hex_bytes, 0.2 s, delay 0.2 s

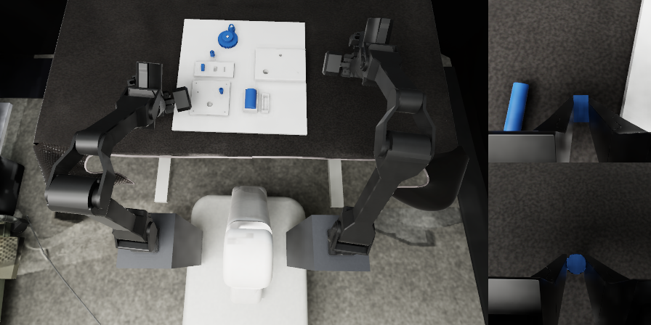R 311 798 533, 7 84 54, 99 0 -14, 13. L -248 813 427, -13 85 52, 97 0 24, 9. Camera 838, 0 96 29, 100 0 0

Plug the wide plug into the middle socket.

800800800800800800E8F87C80573F7FA809804F66
